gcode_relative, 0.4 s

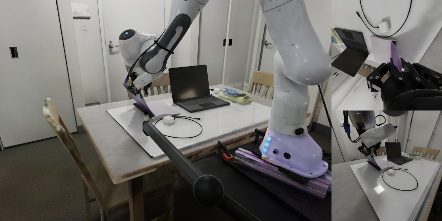R 577 291 158, 37 -35 -86, 0 93 -38, 32. Camera -405 734 494, 80 -47 -37, -50 -86 0

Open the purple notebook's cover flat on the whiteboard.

G91 G1 X0.4 Y35.6 Z-51.6 A-5.4 B3.4 C-1.8 S53.0
